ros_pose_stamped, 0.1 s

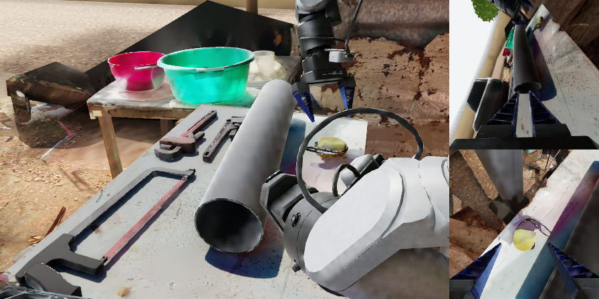R 284 -243 98, -38 43 -82, 74 67 1, 100. L 280 284 139, 47 -82 -34, -60 -2 -80, 23. Camera 154 819 472, 33 -85 -41, -93 -36 0
right_pose: {position: {x: 0.2836, y: -0.2426, z: 0.0980}, orientation: {x: -0.384, y: -0.873, z: -0.125, w: 0.273}}
right_gripper: {position: 0.1003}
left_pose: {position: {x: 0.2800, y: 0.2842, z: 0.1389}, orientation: {x: 0.421, y: -0.701, z: 0.576, w: 0.012}}
left_gripper: {position: 0.0227}

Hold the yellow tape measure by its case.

right_pose: {position: {x: 0.2798, y: -0.2410, z: 0.0909}, orientation: {x: -0.450, y: -0.838, z: -0.148, w: 0.271}}
right_gripper: {position: 0.0959}
left_pose: {position: {x: 0.2800, y: 0.2839, z: 0.1389}, orientation: {x: 0.421, y: -0.701, z: 0.576, w: 0.012}}
left_gripper: {position: 0.0222}
